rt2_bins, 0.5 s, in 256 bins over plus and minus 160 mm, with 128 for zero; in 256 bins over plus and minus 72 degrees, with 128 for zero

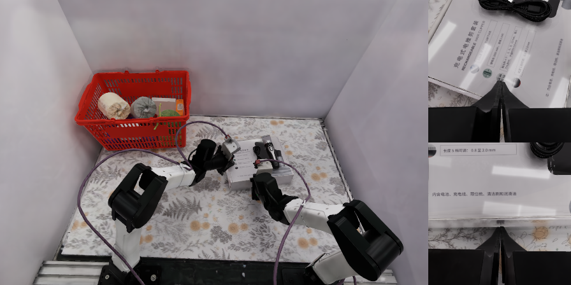R 332 -141 31, 80 11 -59, 14 -99 0, 0. L 413 -45 81, 46 -79 -39, -87 -50 -2, 0. Camera -86 41 858, 62 -1 -79, 2 -100 2

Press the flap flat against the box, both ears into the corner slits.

0 128 128 128 128 128 128 255 128 128 128 128 128 128 255
